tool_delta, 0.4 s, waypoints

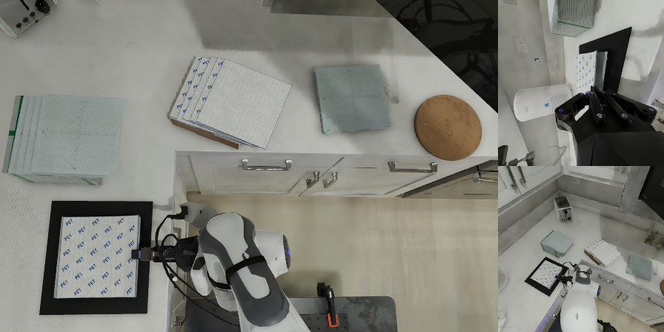R -189 933 18, -92 39 0, 39 92 1, 2. Camera 990, 6 97 23, 100 -6 0

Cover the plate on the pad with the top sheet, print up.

R499499501465499501499
